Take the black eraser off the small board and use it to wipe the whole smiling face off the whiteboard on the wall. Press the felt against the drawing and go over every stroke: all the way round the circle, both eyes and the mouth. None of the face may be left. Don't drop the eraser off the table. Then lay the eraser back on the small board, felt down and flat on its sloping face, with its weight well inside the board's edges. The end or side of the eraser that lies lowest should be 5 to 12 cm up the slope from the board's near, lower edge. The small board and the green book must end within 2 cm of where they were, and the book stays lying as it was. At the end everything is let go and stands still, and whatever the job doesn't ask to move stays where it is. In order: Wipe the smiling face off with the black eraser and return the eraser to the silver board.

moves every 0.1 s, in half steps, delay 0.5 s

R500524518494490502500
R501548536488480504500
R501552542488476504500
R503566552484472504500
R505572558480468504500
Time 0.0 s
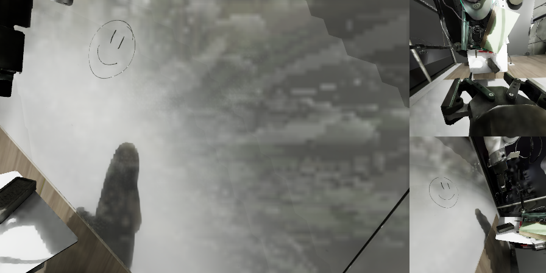C511 R417541338517599500419514557089e365465225

R505564556482470504500
R505566560480468504500
R507570564480466504500
R507562560482468502500
R505568562482466504500
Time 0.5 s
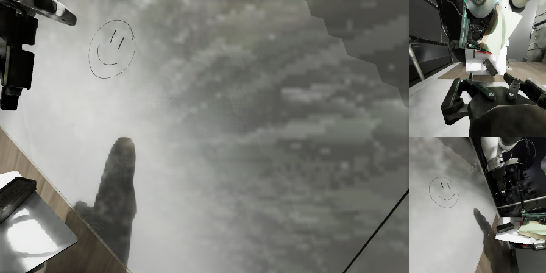C511 R417549343514599496413514547089e370458234

R505574564482466504500
R505566558484468504500
R505572558482468504500
R505572554482468504500
R505570552484468504500
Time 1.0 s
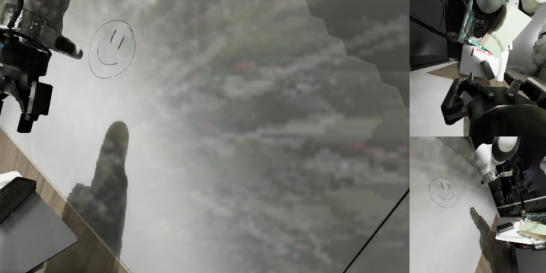C511 R417561351512598488405516528089e379449252

R505550542488476504500
R505544534492480504500
R505536528494482502500
R507532524494482500500
R507528522496484500500
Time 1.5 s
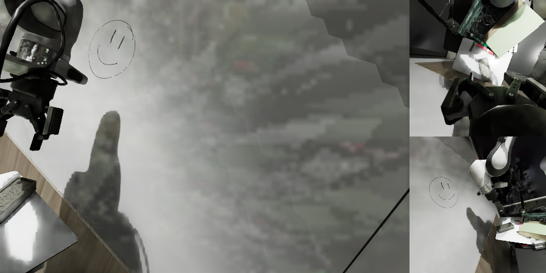C511 R417573358512597480402515510089e387445271

R504524520496486500500
R504520518498488500500
R504518518498488500500
R504518518498488500500
R504518518498488500500
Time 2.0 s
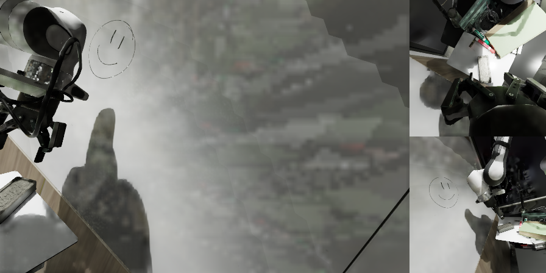C511 R417582362512596474401512498089e392446285

R504512516500490500500
R504508514500492500500
R504502512
R504498512
R504496510
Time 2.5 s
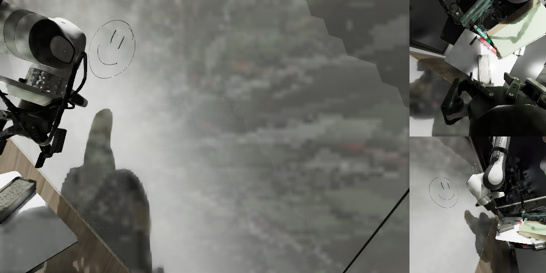C511 R417587363513595472401511491089e395447291

R504496510
R504498508
R504498506
hold
hold
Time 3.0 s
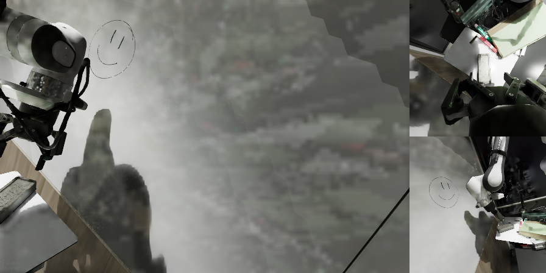C511 R417588364512595471401510489089e396448293

hold
hold
R506530492
R510554486500502500500
R512572480
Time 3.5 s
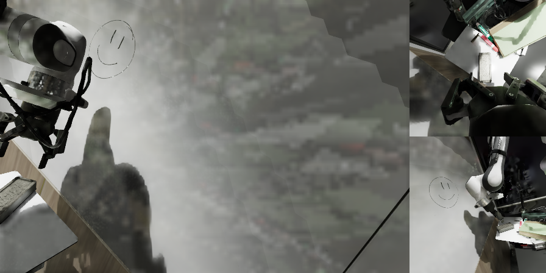C511 R418588365514595472401510487089e396448293

R508560480
R508554480
R508544482502506498500
R508538482502506496500
R506534482502506496500
R506528484502506498500
R504520486
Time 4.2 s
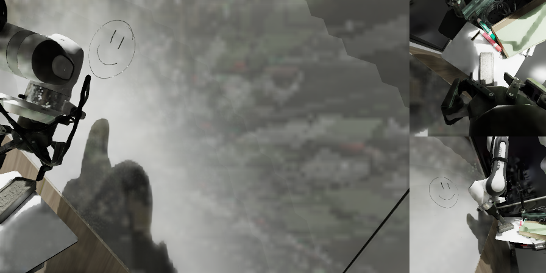C511 R419596363513595472402510486089e399449298

R506518486
R506516486
R506518486
R504520484
R504516486
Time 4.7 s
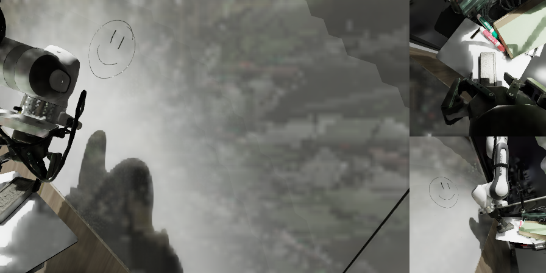C511 R420603362514595472401510486089e401451302

R504510486
R504506488500506498500
R504502490500506496500
R504502490500504496500
R502502490500504496460
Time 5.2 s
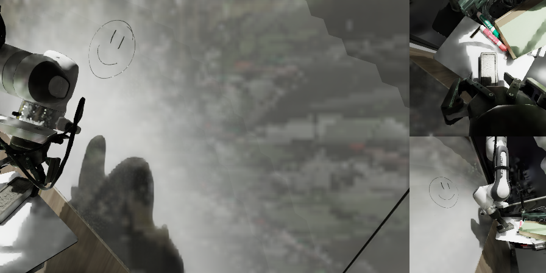C511 R420606361513595473401510486089e402452304

R500500492500504498460
R500500494500504498460
R498498498500502500460
R498498500500500500460
R498498500500500500460
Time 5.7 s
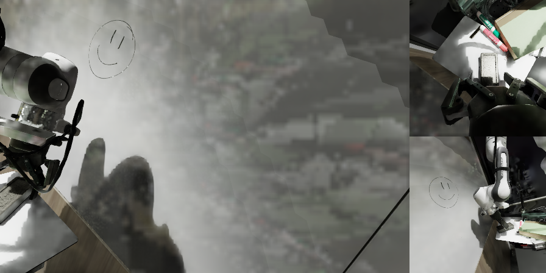C511 R421607361514595472401510487088e403452304

R498498500500500500460
R498498500500500500460
R498498500500500500460
hold
hold
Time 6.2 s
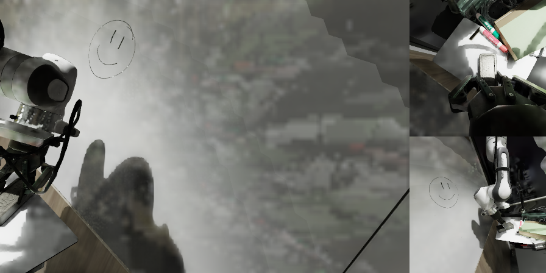C511 R421607360514595472401511488049e403452304

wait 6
R500468498504500500490
R498440498506502500490
R496400502522506497490
R496370502534508497490
R496348502542510495490
R496340502548510495490
R496340506552510493490
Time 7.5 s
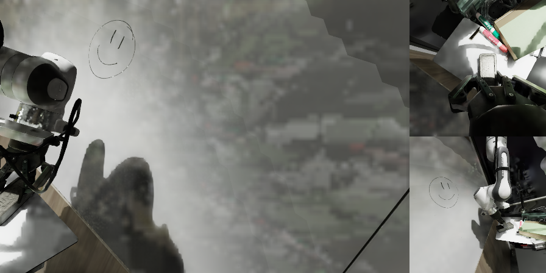C511 R421607360514595472401511488049e403452304

R494346510554510493490
R496350516554510493490
R498354520554512495490
R501356528552512495490
R501358532552514495490
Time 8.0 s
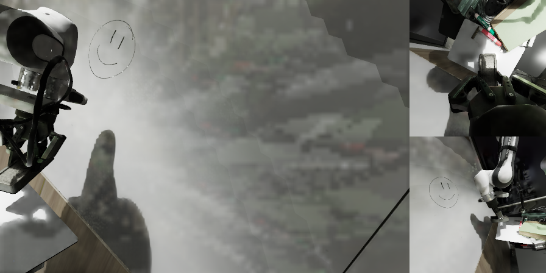C511 R421587364515598490401515499049e392446282

R501360538552514495490
R501362542552514495490
R503366548552514495490
R505368552552514495490
R507370556550516495490
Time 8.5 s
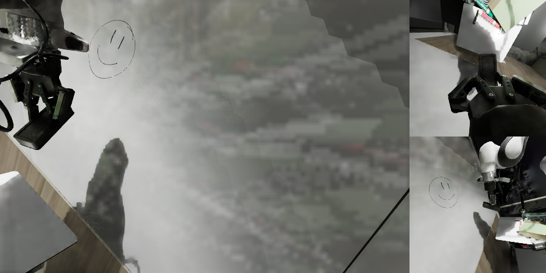C511 R421555370521595524403518514049e379449249

R509372560550516495490
R517374564548516495490
R522372570548518493490
R528374579548518493490
R532376587548518495490
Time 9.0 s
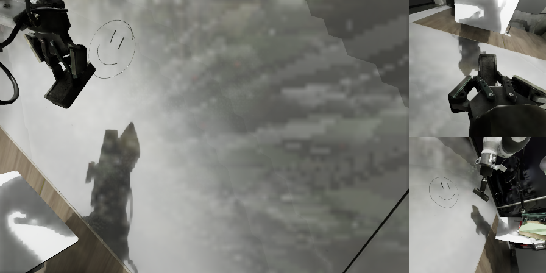C511 R422529379528580553405514528049e372457235

R540384597538514495490
R547390609528512497490
R538426589516506500490
R528458569508504502490
R517486548
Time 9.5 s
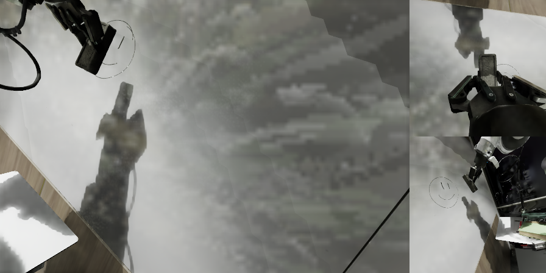C511 R423504390537557574409506541049e366459235

R509496534
R507498526
R507496522
R508498518
R508500514
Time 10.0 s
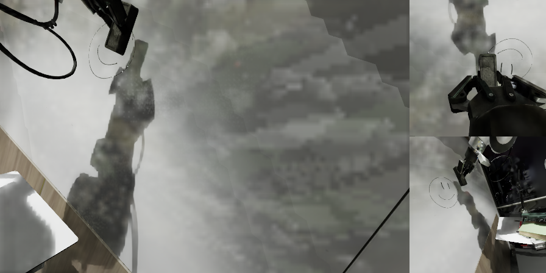C511 R428488401542543580412501547049e362456246

R504500508
R502500504
hold
hold
R498500496
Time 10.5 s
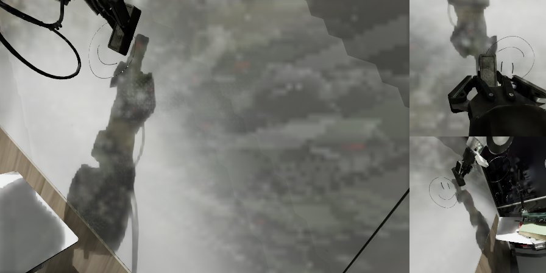C511 R429488404542543579412500547049e362454249

R500500496
R500500496
R500500496
R500500496
R500500496
R500500496
R500500496
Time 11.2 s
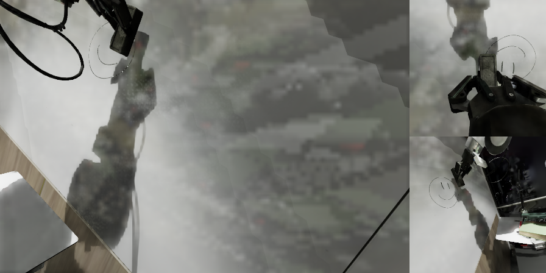C511 R429488405542544579412499547049e363453251

R500500496
R500502496
R500502496
R500504496
R500504496
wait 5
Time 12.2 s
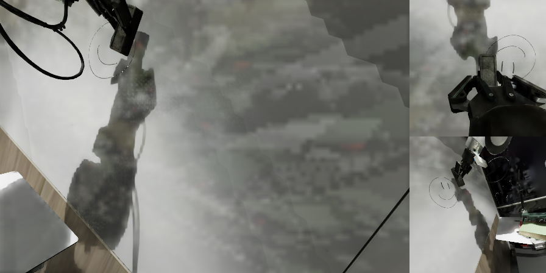C511 R429488405542543580412500547049e363453250

R506510516498498502490
R515522534
R523528553
R532528571
R530518569
R523508561
R517500550
R513496544
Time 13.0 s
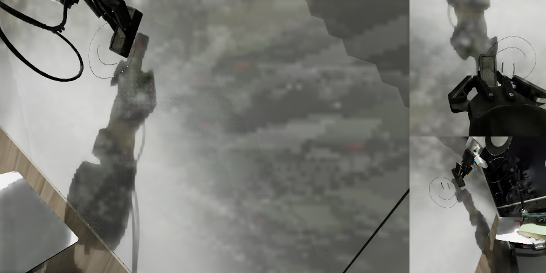C511 R430489405542544579412500547049e363453251

R511496538
R509498536
R511498536
R511496536
R483496546
